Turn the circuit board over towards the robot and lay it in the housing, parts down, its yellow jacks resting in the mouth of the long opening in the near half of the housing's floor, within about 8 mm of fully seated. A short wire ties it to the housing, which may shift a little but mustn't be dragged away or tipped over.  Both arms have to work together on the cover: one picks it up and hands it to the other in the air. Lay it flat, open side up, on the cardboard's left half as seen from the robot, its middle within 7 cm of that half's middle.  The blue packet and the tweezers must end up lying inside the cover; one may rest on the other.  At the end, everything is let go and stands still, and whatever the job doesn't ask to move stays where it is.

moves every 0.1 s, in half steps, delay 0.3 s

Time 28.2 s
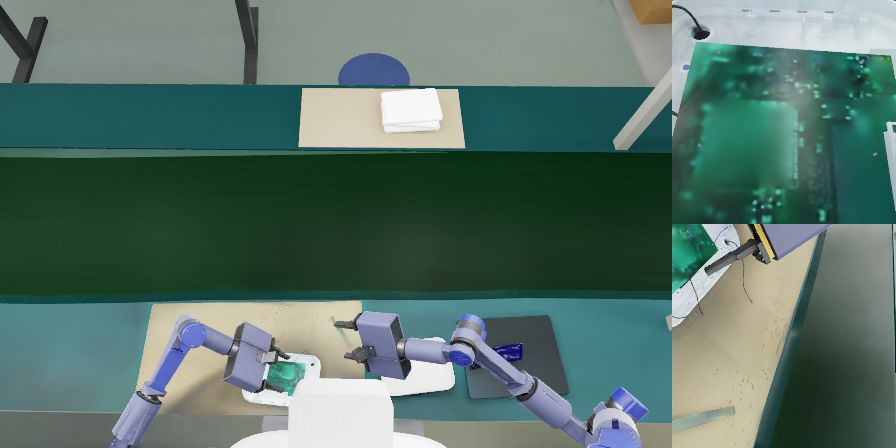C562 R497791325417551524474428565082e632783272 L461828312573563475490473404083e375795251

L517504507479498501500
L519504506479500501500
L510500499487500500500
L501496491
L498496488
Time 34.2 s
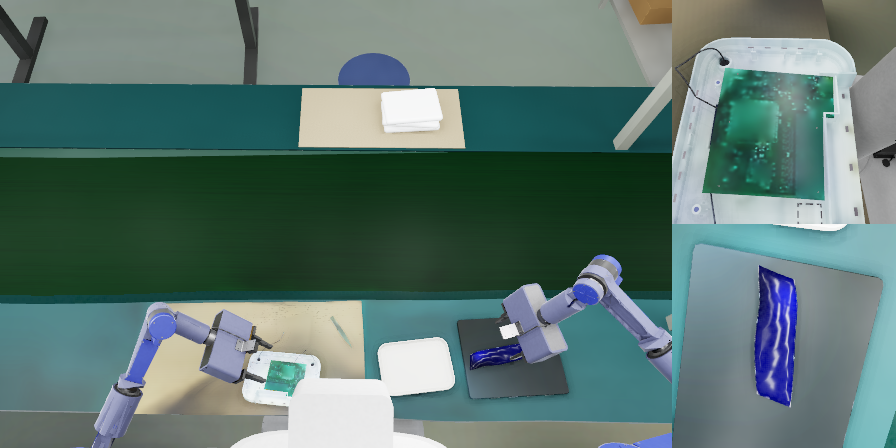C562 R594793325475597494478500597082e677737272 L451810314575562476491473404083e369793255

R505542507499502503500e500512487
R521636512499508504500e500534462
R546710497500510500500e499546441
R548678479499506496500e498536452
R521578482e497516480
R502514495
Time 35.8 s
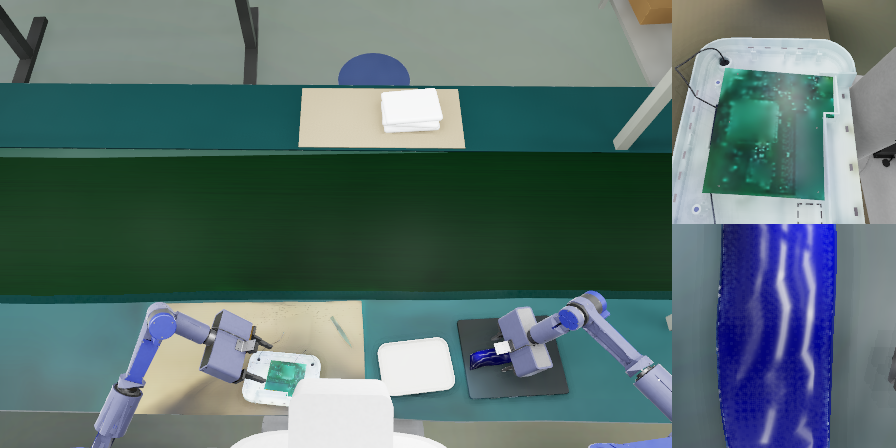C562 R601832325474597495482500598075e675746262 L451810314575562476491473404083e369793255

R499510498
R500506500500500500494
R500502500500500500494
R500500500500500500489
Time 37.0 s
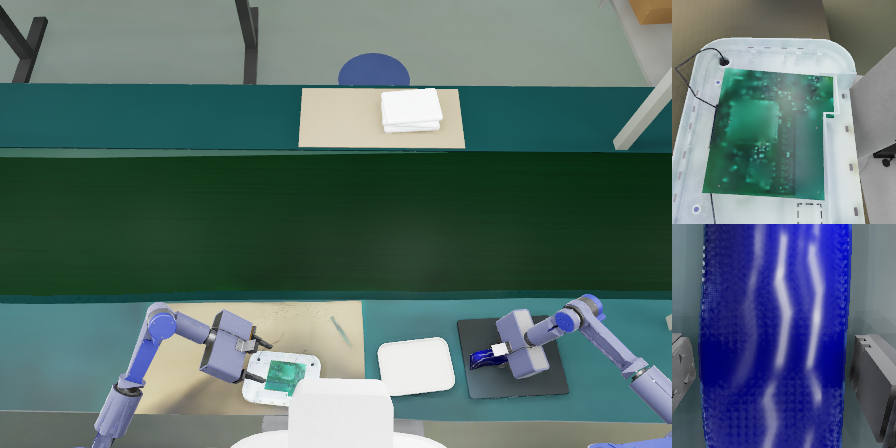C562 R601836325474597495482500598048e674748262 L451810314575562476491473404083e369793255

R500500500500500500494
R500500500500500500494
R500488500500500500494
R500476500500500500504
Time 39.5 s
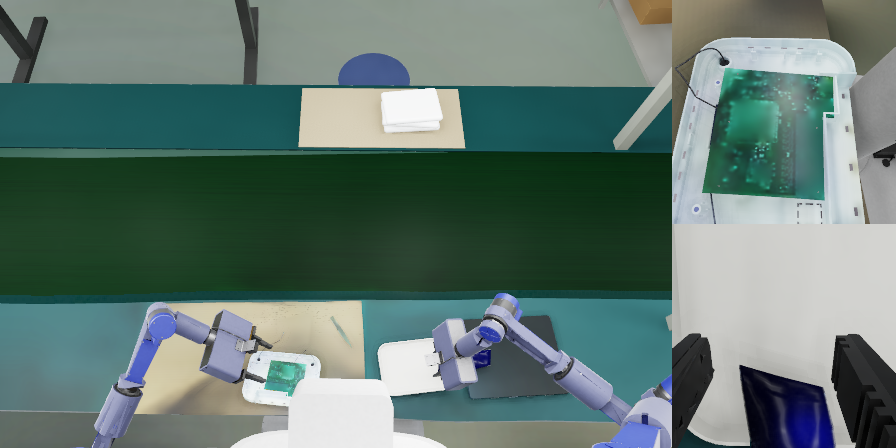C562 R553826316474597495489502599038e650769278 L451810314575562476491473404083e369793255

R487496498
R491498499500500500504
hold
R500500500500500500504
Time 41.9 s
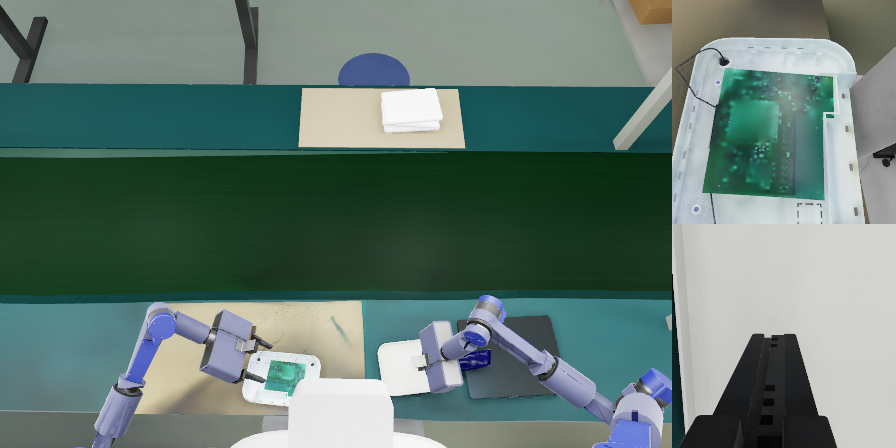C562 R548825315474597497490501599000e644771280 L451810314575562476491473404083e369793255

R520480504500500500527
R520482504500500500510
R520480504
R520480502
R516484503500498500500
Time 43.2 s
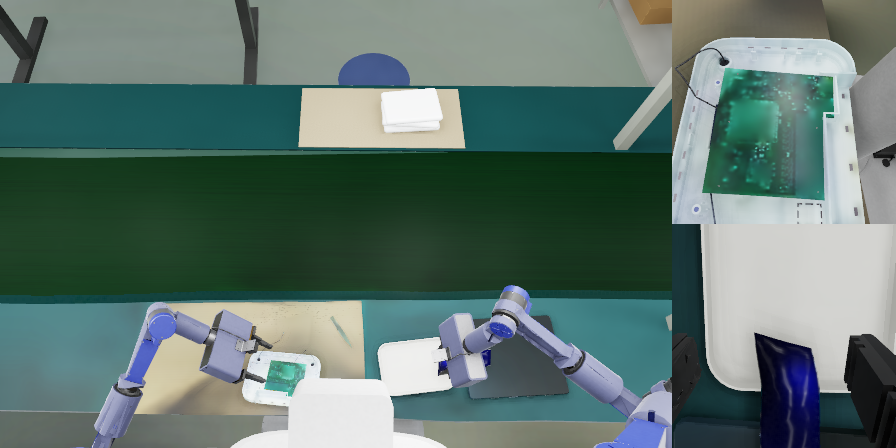C562 R559814316475597496488500599047e653763281 L451810314575562476491473404083e369793255

R518482502500498500509
R520482504
R520480504
R520480504
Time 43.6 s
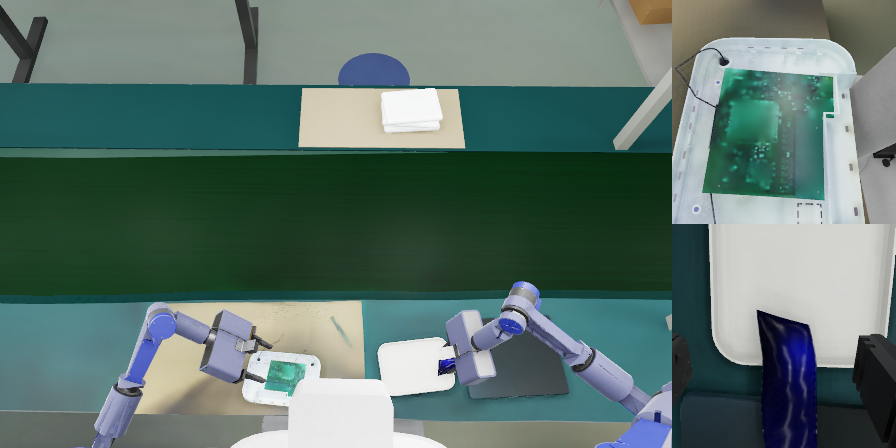C562 R563810317475597496487501599054e656760281 L451810314575562476491473404083e369793255

R520480504
R516484503
R516486503501498502509
R518482502501498502509
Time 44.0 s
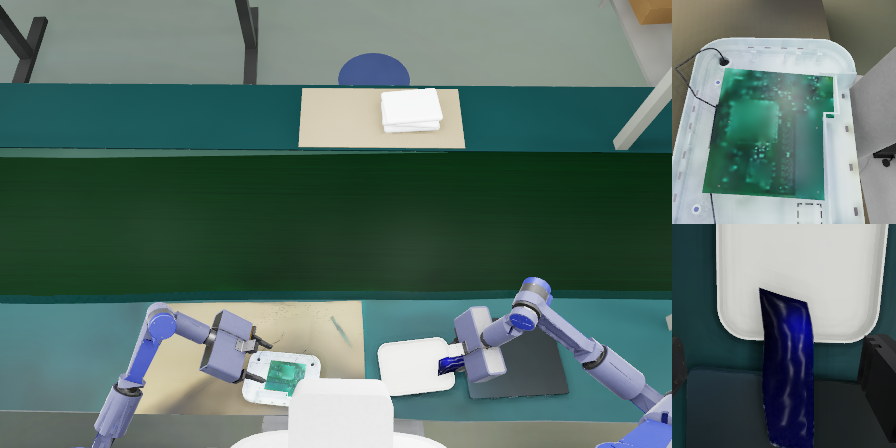C562 R566806317475597496486501599055e659757281 L451810314575562476491473404083e369793255

R520480504
R520480504500498500500
R520482504
R520482504
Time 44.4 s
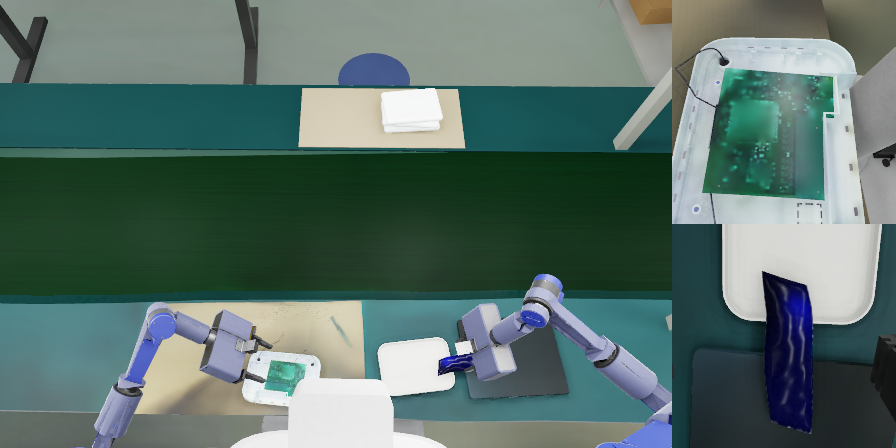C562 R571802318474596496485501599064e663753280 L451810314575562476491473404083e369793255

R516484503
R515484501500498500509
R518482502500498500509
R520480504
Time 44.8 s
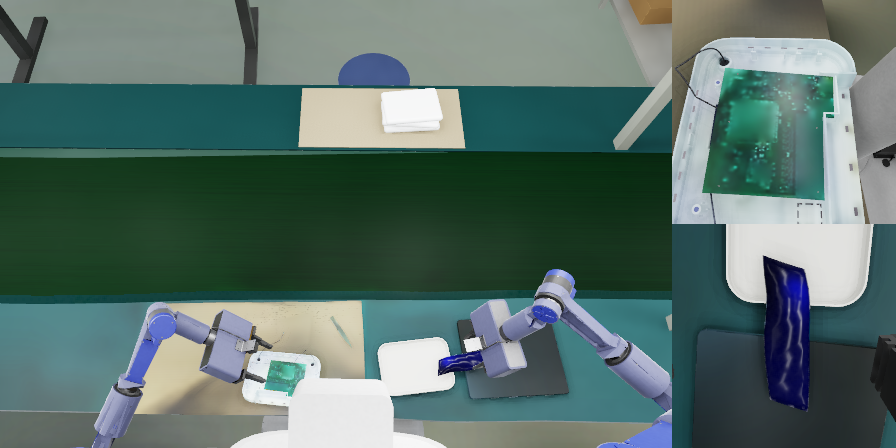C562 R575798318474596495485501599064e667749279 L451810314575562476491473404083e369793255

R520480504
R520480504500498500500
R520480504
R516486503
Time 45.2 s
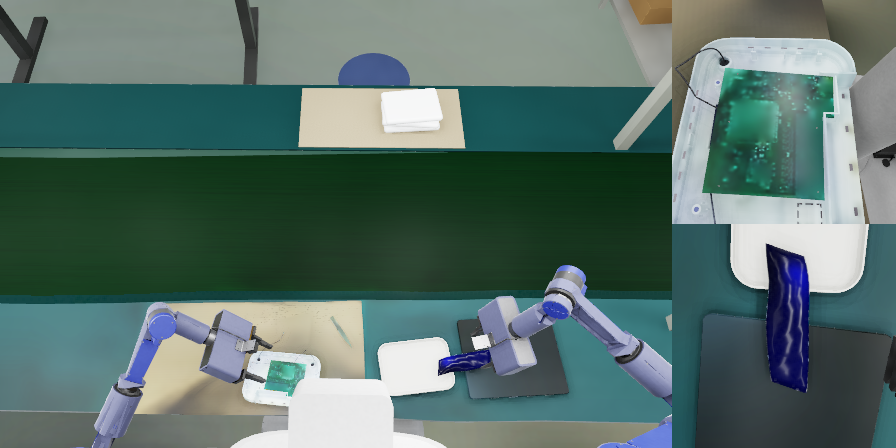C562 R578795319474596495484501599073e669746278 L451810314575562476491473404083e369793255

R507494502
hold
hold
hold
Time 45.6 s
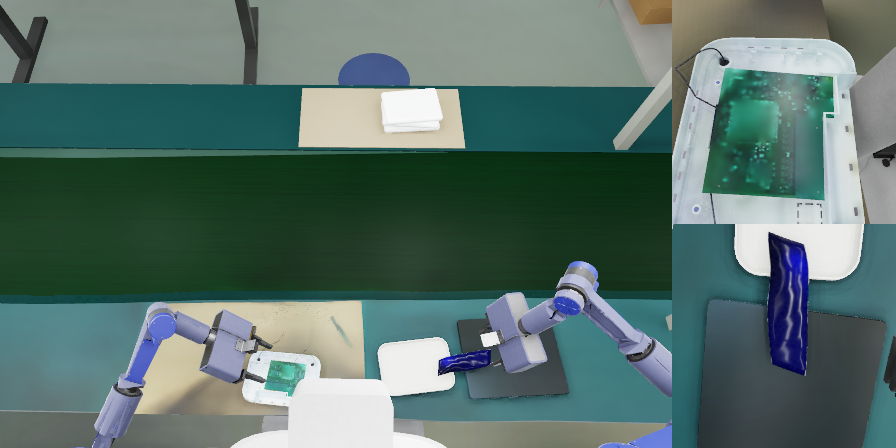C562 R582791319474596495483501599073e671743277 L451810314575562476491473404083e369793255

R494542508e494518494
R486642520501502502500e482556472
R487720506e473580452
R497688484497500499500e476566455
R500582483e489528481
R497514492
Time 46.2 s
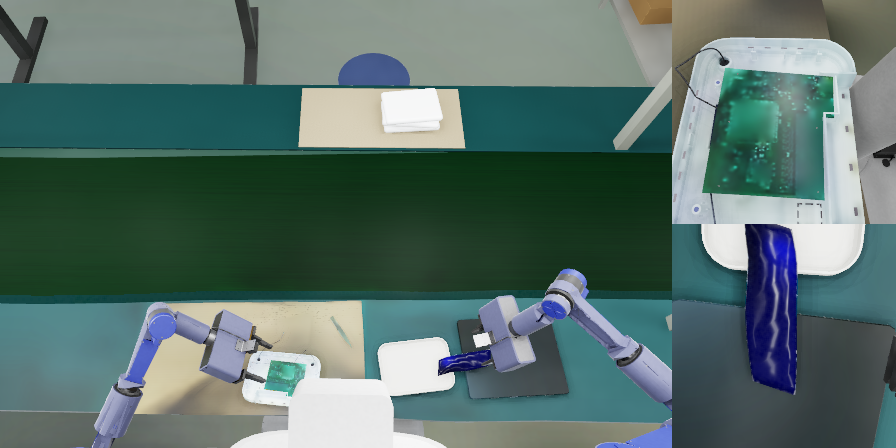C562 R581811323473596496484499599073e670748274 L451810314575562476491473404083e369793255

hold
hold
hold
R498510501
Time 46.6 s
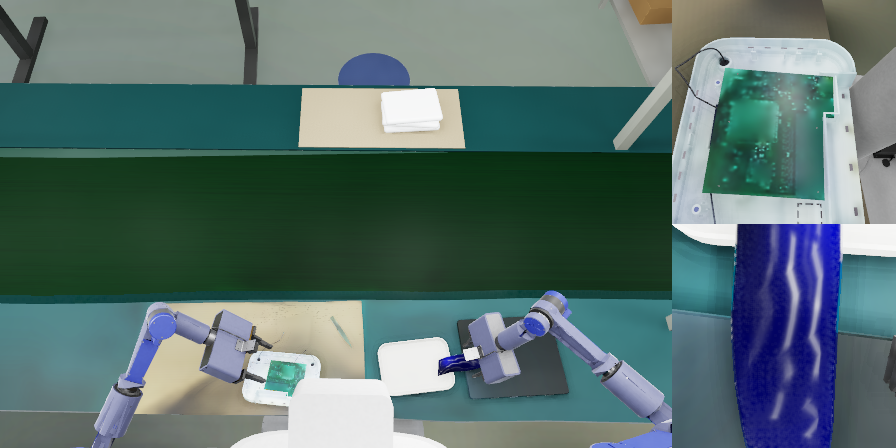C562 R581828320474596495483501599073e667756269 L451810314575562476491473404083e369793255

R496522501
R496520501
R496518501
R498520501
R497518499
R498514501
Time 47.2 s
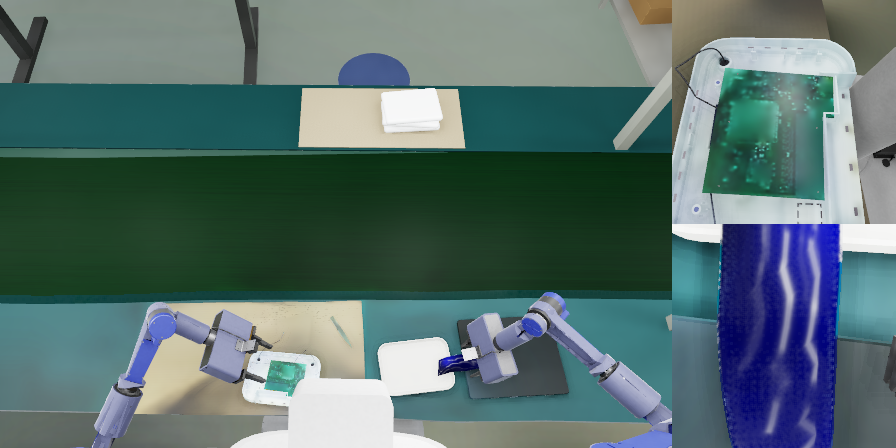C562 R580831321474596495483501599073e666757268 L451810314575562476491473404083e369793255

R500510500
R499506498500498500494
R500502500500498500494
R500500500500500500489
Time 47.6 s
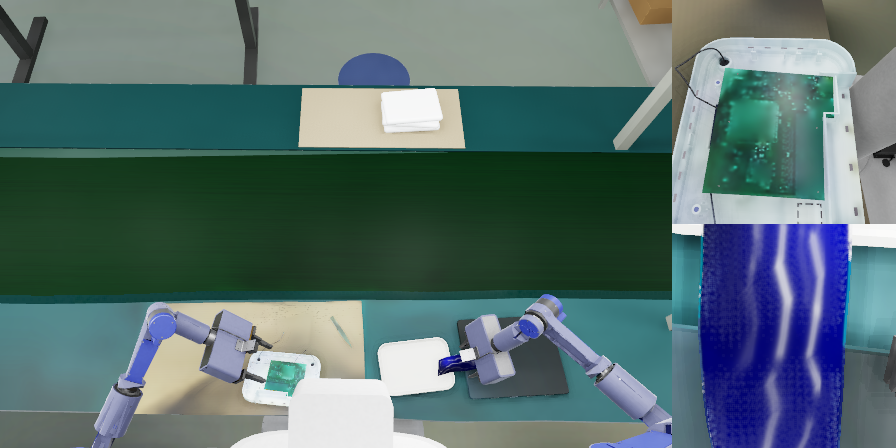C562 R580835321474596495483501599073e665759268 L451810314575562476491473404083e369793255

R500500500500500500489
R500500500500500500489
R500500500499500498489
R500500500500500500489
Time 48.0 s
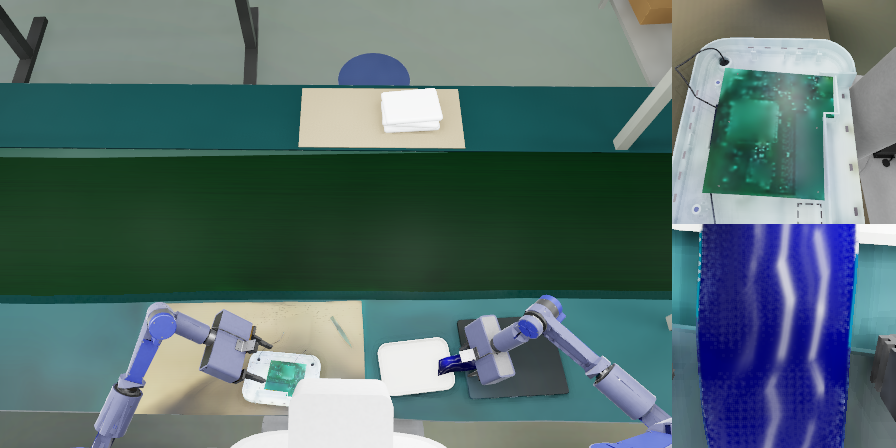C562 R580835321474596495483501598062e665759268 L451810314575562476491473404083e369793255

R500500500500500500489
R500500500500500500489
R500500500500500500489
R500500500500500500494
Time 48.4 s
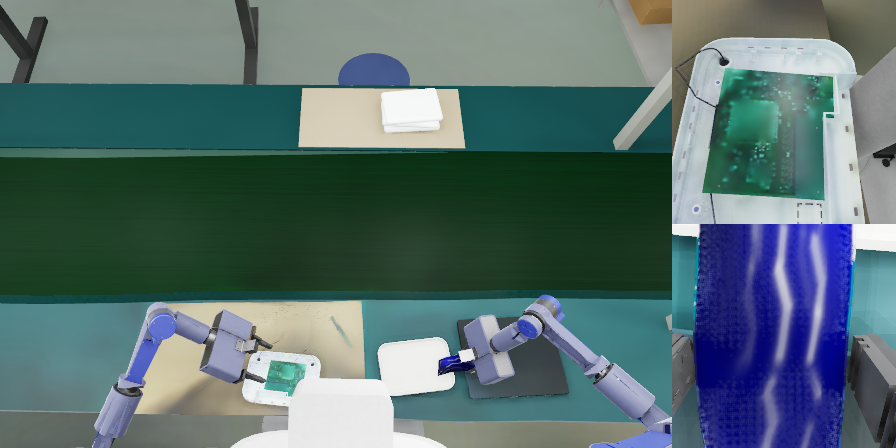C562 R580835321474596495482500598047e665759268 L451810314575562476491473404083e369793255

R500500500500500500494
R500488500500500500494
R500476500500500500504
R500472500
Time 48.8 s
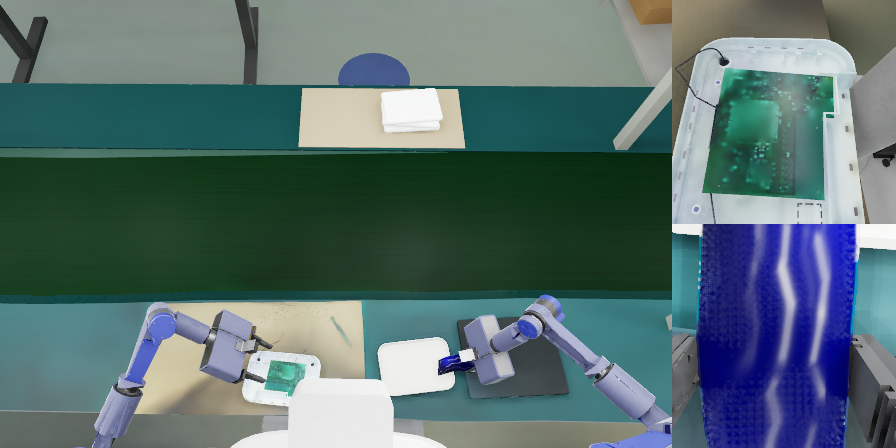C562 R580836321474596495482500598045e665759268 L451810314575562476491473404083e369793255

R500472500
R500472500
R501484502
hold
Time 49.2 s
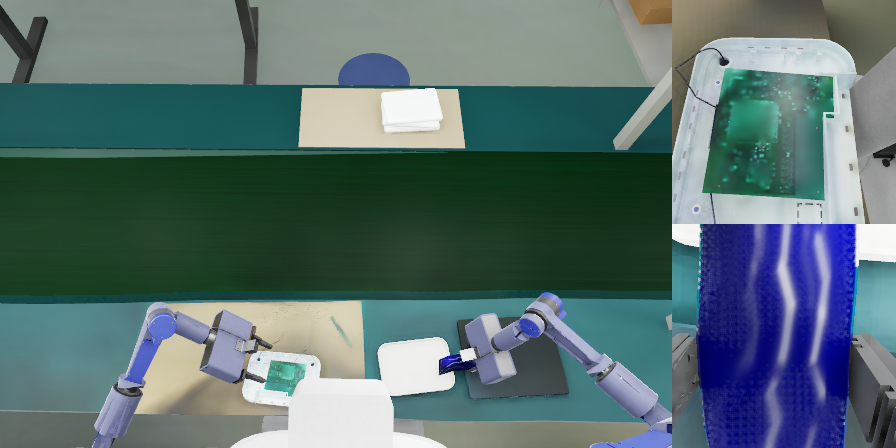C562 R580831320474596495482501598045e666757269 L451810314575562476491473404083e369793255

hold
hold
hold
R480502496e487512506
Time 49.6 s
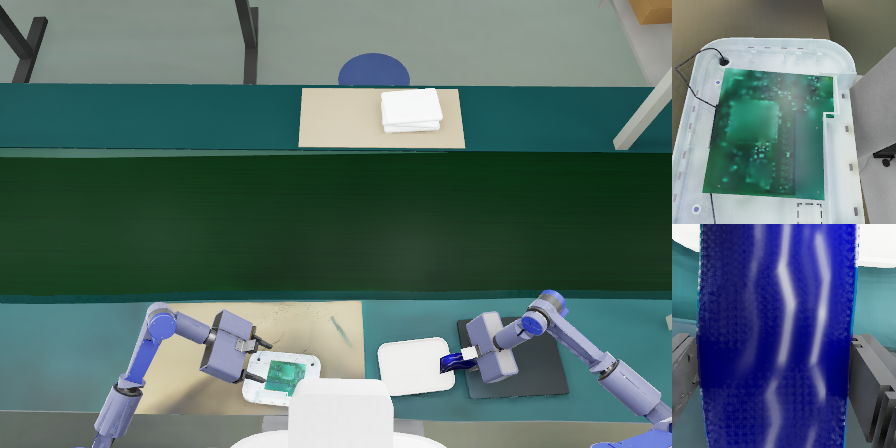C562 R580828321474596495482501598045e665757270 L451810314575562476491473404083e369793255

R432502488500504500500e457540523
R383496479498506501500e421564540
R356486476500506500500e399570550
R368476480502506499500e399558545
R409478489503504501500e430536529
R460490495e472514510
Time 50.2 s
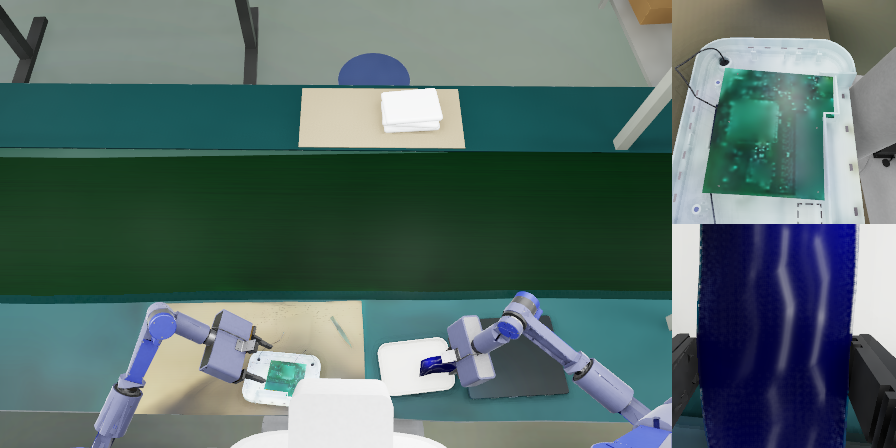C562 R563828318474597495487502599045e656765275 L451810314575562476491473404083e369793255

R491498499
hold
hold
hold
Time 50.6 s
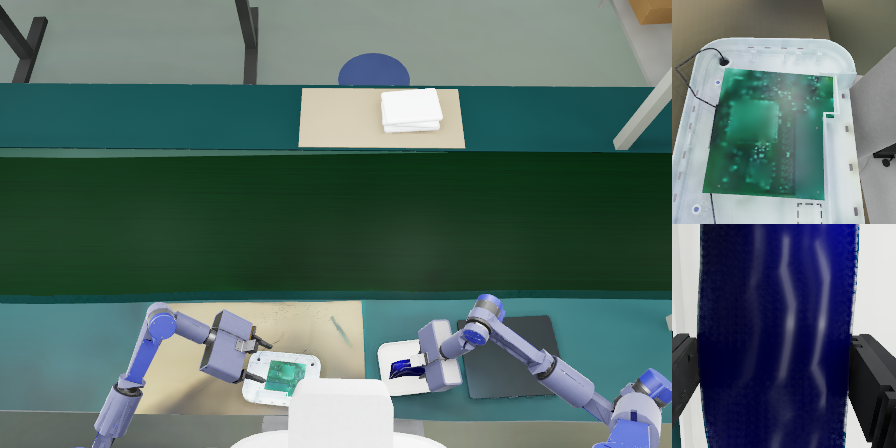C562 R547824315474596497489501599045e643772281 L451810314575562476491473404083e369793255

R500512500
R500524500
R500528500
R499528498
R501528497
R502528499
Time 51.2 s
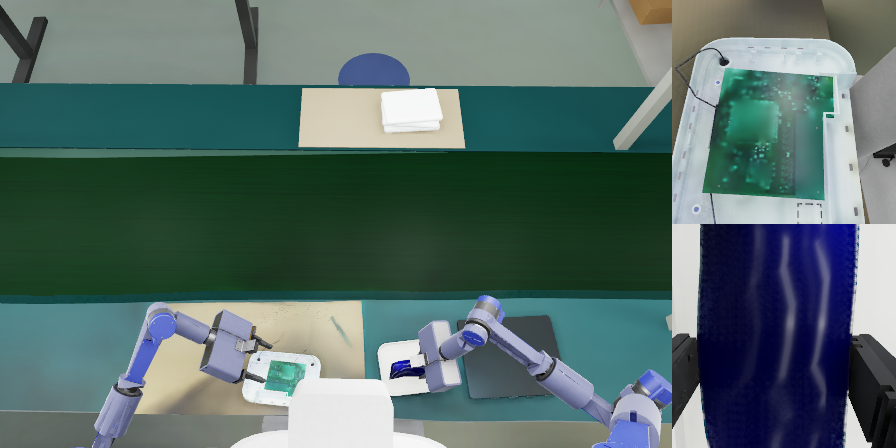C562 R547827315474597497490501599045e643773280 L451810314575562476491473404083e369793255

R500516500
R499514498
R500520500
R500514500
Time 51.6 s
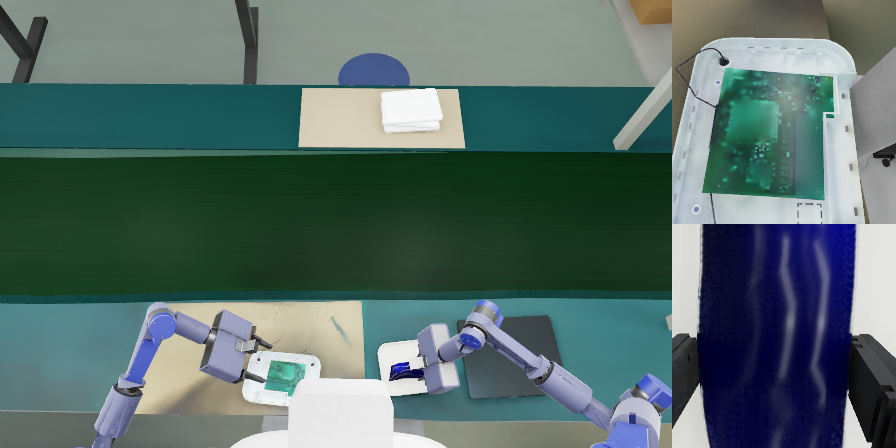C562 R548833315474597497490501599045e643774277 L451810314575562476491473404083e369793255

R499508498
R500508500
R500504500500500500514
R500500500500500500514
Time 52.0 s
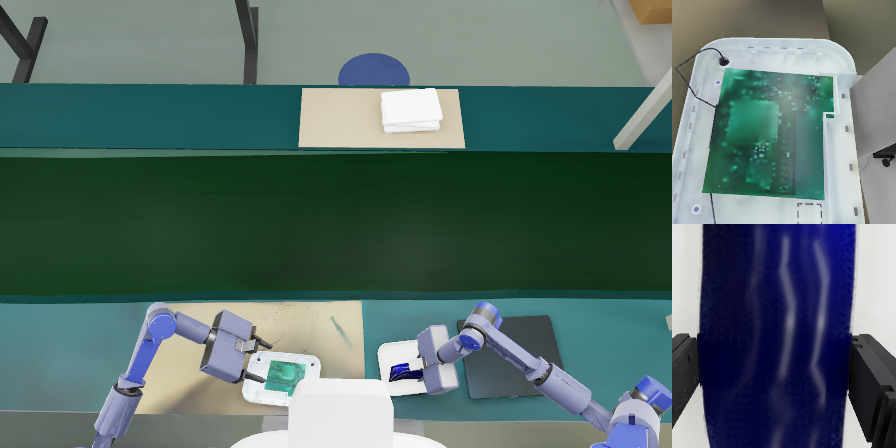C562 R548836315475597497490501599045e643775276 L451810314575562476491473404083e369793255

R500500500500500500507
hold
hold
hold
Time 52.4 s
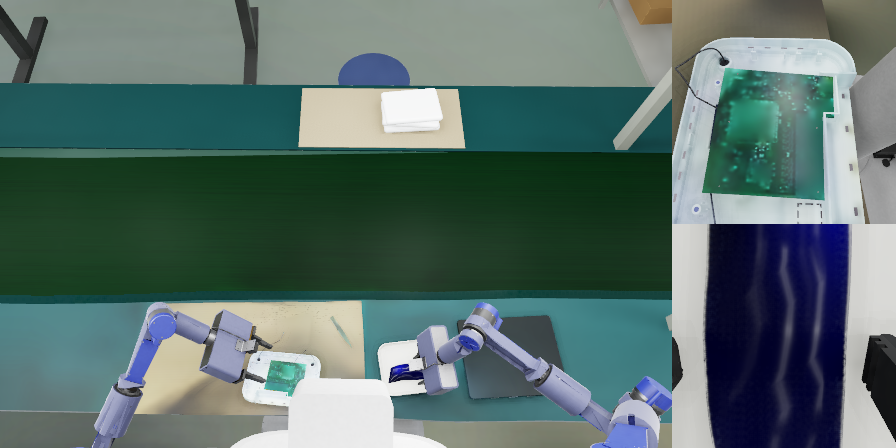C562 R548837315475597497490501599058e642775276 L451810314575562476491473404083e369793255

R500488500
R500476500
R498472501
R500482500
R500482500500500500494
R501474502500500500494
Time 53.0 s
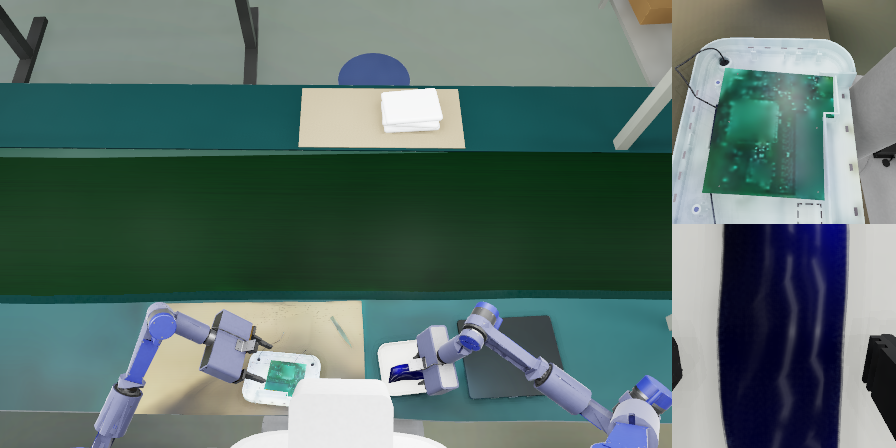C562 R547834315475597497489501599059e642774277 L451810314575562476491473404083e369793255

R501472502501500502489
R500480500500500500489
R500492500500500500489
R498498501500500500489
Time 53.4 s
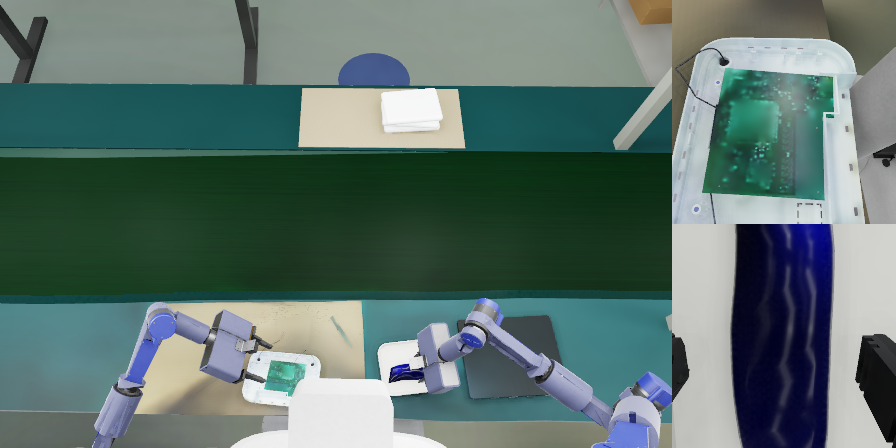C562 R547829315474597497489500599052e643773279 L451810314575562476491473404083e369793255

R500500500500500500489
R501500502500500500492
hold
hold
